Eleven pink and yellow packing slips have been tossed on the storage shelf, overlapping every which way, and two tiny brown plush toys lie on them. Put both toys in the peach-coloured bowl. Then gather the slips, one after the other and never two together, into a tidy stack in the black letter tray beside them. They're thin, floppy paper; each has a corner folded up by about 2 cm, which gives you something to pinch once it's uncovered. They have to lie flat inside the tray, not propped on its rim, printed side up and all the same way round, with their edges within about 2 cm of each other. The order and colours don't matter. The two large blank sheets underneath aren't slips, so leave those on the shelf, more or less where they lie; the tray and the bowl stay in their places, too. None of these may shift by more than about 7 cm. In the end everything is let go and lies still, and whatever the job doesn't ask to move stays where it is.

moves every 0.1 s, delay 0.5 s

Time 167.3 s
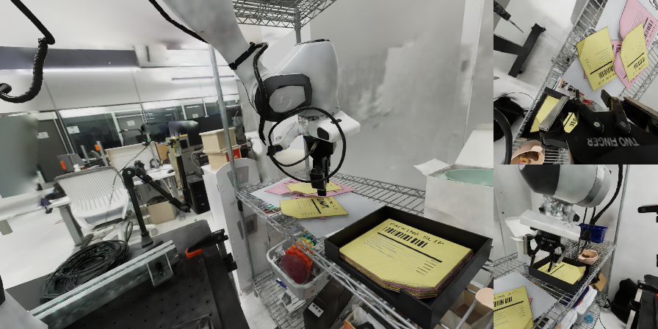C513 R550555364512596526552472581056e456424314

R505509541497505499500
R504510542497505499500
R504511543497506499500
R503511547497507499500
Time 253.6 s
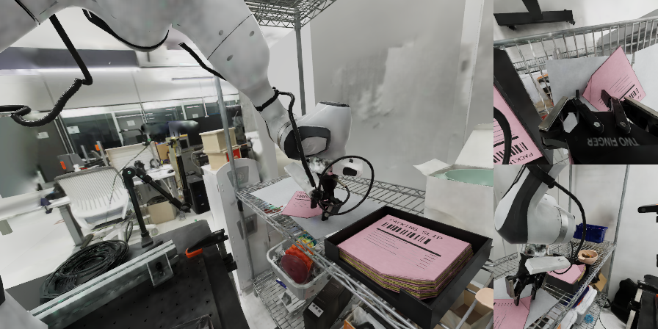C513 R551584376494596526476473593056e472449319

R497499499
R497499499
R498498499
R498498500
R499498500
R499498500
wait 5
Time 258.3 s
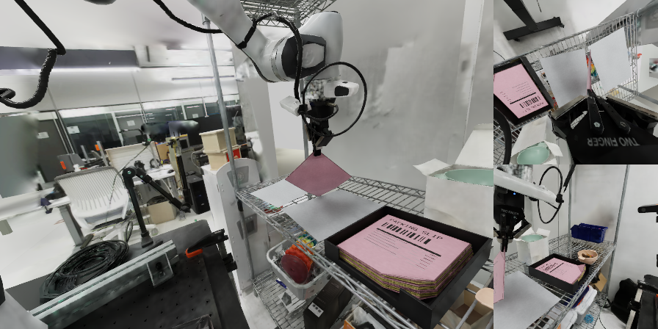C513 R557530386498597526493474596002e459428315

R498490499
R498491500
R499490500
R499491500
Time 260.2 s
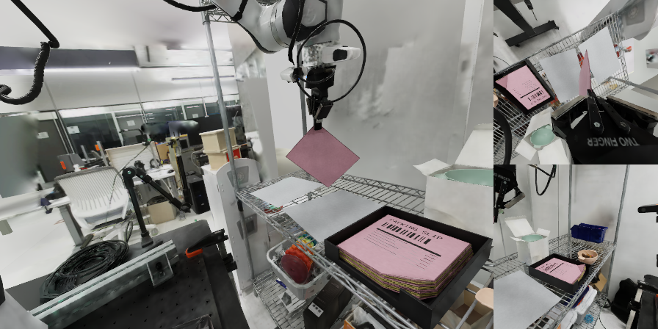C513 R559515387499596527501473596002e456424313

R511497473500508500497
R512497472500509500497
R514497466500511499497
R515497464500512499497
R516497461501514499497
R513498470501512499497
R513498468501512499497
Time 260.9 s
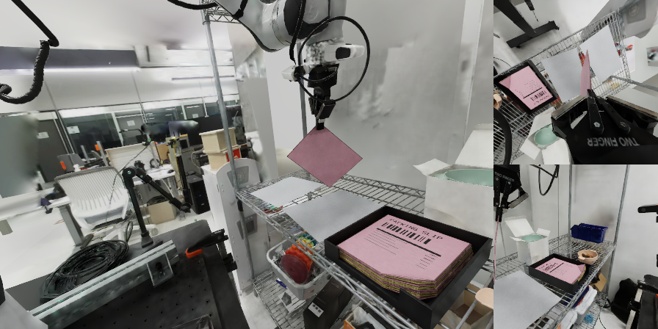C513 R561515382500597526505474596002e456423312

R513499467501513499497
R515500463501514499497
R512500471502511499498
R511502469502508499498
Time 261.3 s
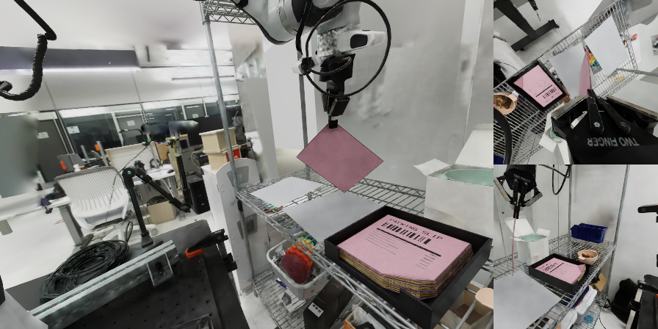C513 R566514369503597525517475595002e456421308

R511504467502505499497
R512506462502503499497
R510505471
R507511471
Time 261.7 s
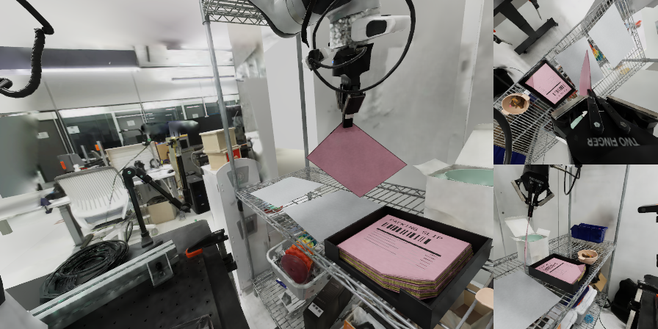C513 R569514359506597524526475593002e456420305

R504517471502499498497
R502522468502499498497
R502518474
R500520474
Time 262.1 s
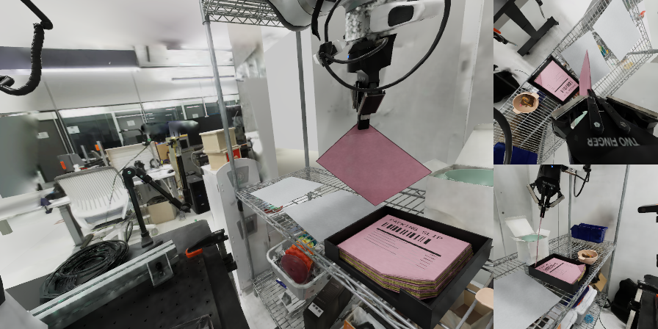C513 R572516347506597524531476592002e456419302

R498522474502499497497
R496527471501499497497
R497522477
R496524477
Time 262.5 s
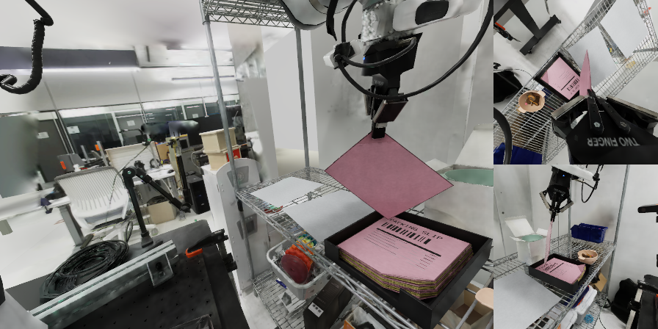C513 R572522338506597524531475592002e457419300

R496526478
R495531475
R497525480
R498529481
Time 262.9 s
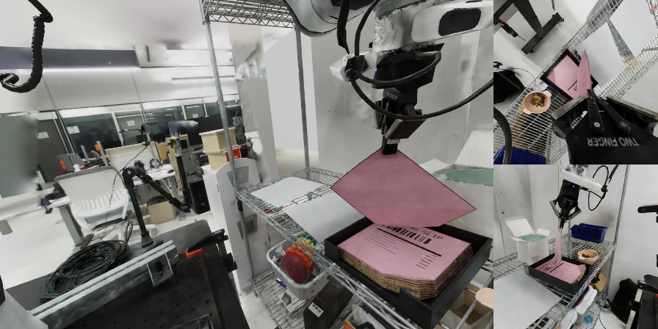C513 R570529329506597524530475592002e458418298

R499533483
R500539482
R502534486
R504537486
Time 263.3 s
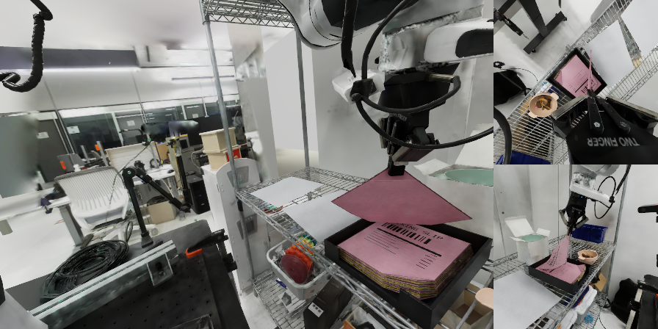C513 R567537321506597524530475592002e458419296

R505539487
R506539489
R506540490
R507537492
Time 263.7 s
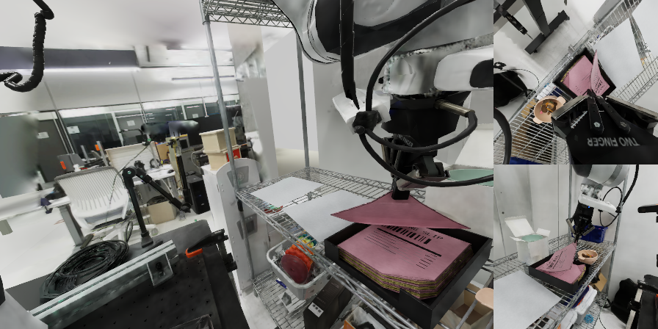C513 R564546315506597524530475592002e460420295

R508532494
R509525496
R510521498
R511517499
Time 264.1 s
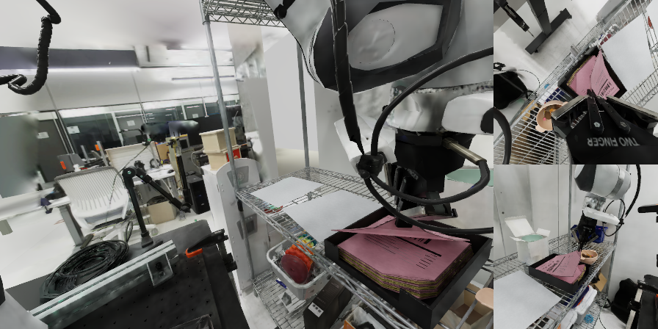C513 R562558311506597525530475592002e464423295

R511515500
R512515500
R512515499
R512515499
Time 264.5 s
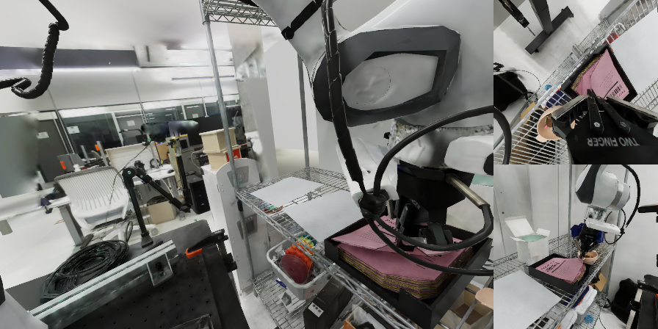C513 R561564309506597524530475592002e467426295

R513515499
R513512500
R514509501
R514507501
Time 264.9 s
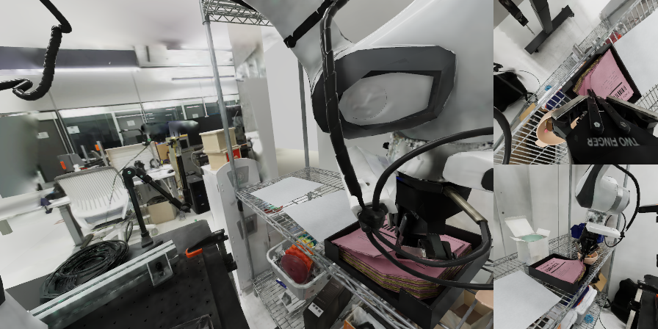C513 R561567309506597524530475592002e468428294

R515505501
R515505501
R515505501
R513505501
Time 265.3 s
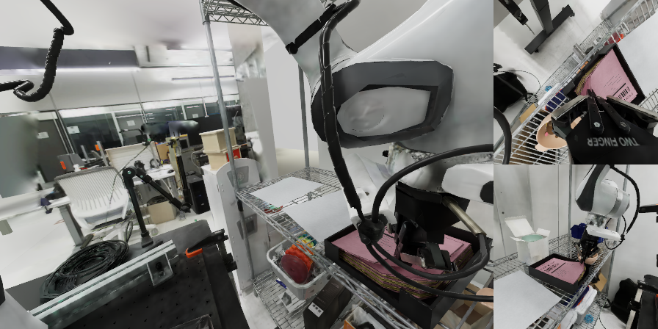C513 R561570308505597524530475592002e469429294

R509505500
R505503500
R502501500
hold
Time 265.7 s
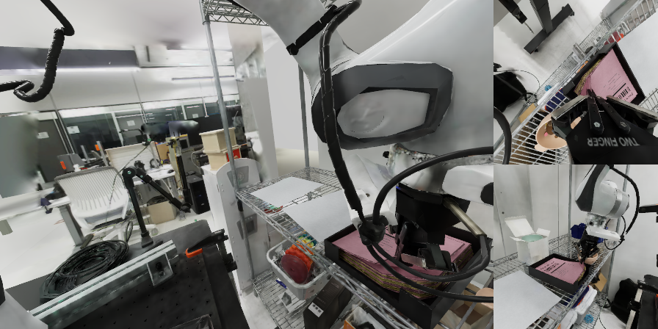C513 R562570309507597525530474592002e470430294

R499498501
R498498500
R498498500
R498498500
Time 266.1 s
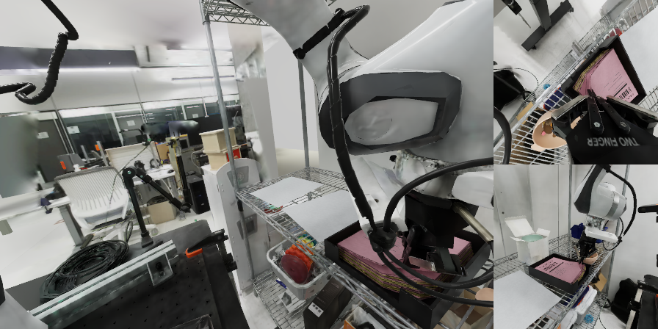C513 R565571309508596525529474592002e471431295

R498498500
R498498500
R498498500
R498498500
R498498500
R498498500
R498499500
R497499500
R497499500
R497500500
R497500500
R498500500500500501540
R499500500500500500540
R499499500500500500540
R500499500500500500532
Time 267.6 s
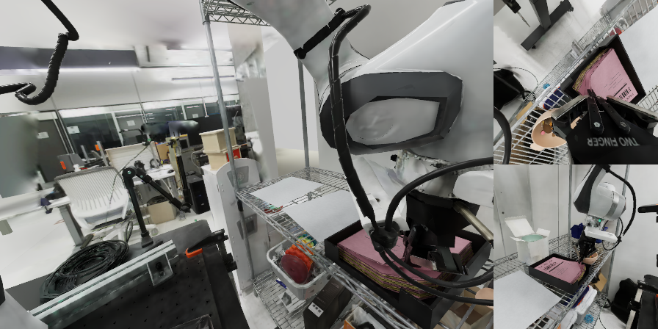C513 R565571309508596525529474592002e471431295

R500499500500500500523
R500500500500500500514
R500500500500500500505
hold
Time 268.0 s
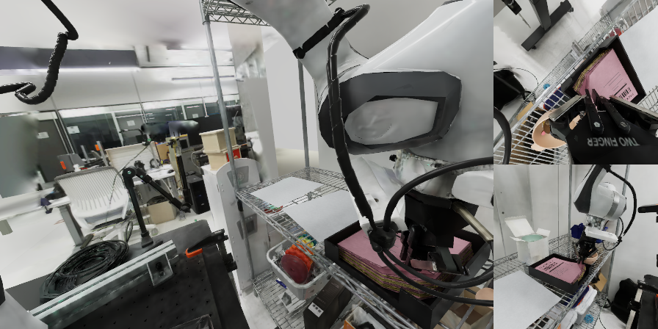C513 R564571309508596525529474592022e471431294

R500483500
R500467500
R500444500
R497428498
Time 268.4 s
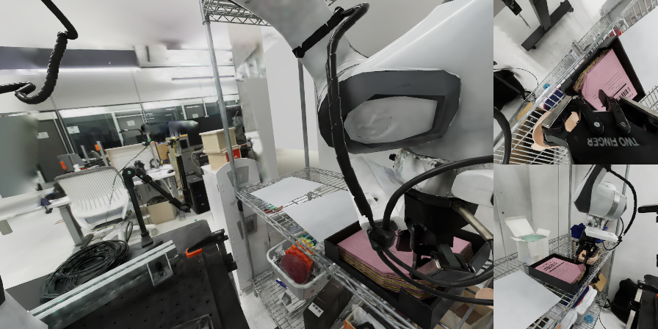C513 R564571309508596525529474592045e471431294

R488421504
R480420510
R472431516499501503500
R467442520498501503500
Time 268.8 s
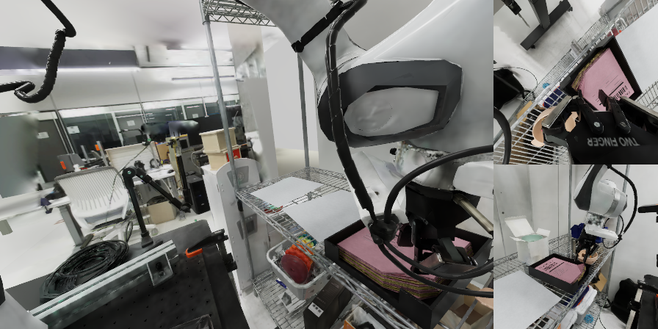C513 R565565309509596526529472592045e468427294

R468456518498501503500
R471466515498501502500
R480480507498501502500
R488490499497501502500
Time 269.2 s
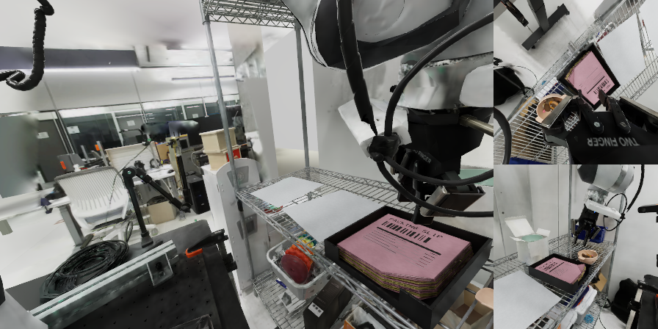C513 R564541313510596527528471591045e457417292

R494497494497501502500
R498501493497501502500
R499502494497501502500
R500501495497501502500
